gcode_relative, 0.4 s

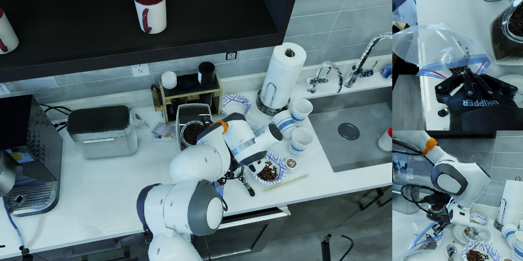R 529 47 57, -10 49 -86, 98 20 0, 6. Camera -53 21 1251, 53 11 -84, 21 -98 0

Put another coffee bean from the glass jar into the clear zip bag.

G91 G1 X0.3 Y-0.3 Z0.0 A0.0 B0.0 C0.0 S0.0
